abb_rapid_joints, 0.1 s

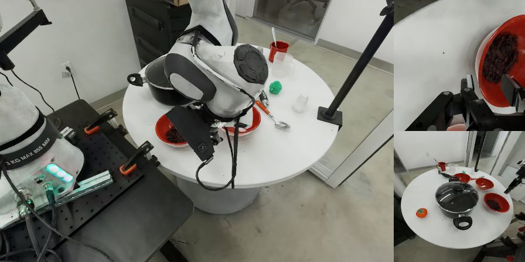R joints -42 23 7 -144 38 148 -66, 344 -166 94, 4 44 -90, 7 89 44, 40. Camera 62 -456 574, 46 47 -76, 69 -73 -3
MoveAbsJ [-41.7,23.2,7.1,-143.5,38.4,147.8,-66.4], vmax, fine, tool0;
g_MoveTo 39.8;

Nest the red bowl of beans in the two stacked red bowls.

MoveAbsJ [-41.4,29.7,9.2,-141.6,41.3,153.0,-68.9], vmax, fine, tool0;
